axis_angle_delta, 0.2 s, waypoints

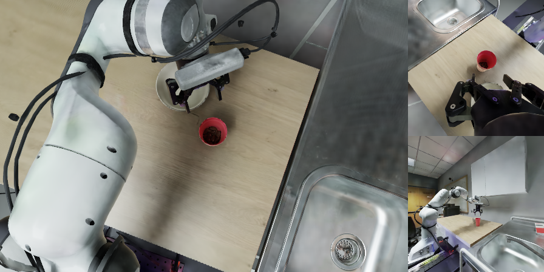R 605 -69 140, -44 -33 -83, -68 73 7, 82. Camera 437 -127 869, 13 4 -99, 33 -95 0

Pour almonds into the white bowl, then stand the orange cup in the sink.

position: -0.5 -0.6 0.4; rotation: -0.83 0.17 0.53 6.7; gripper: 8.7
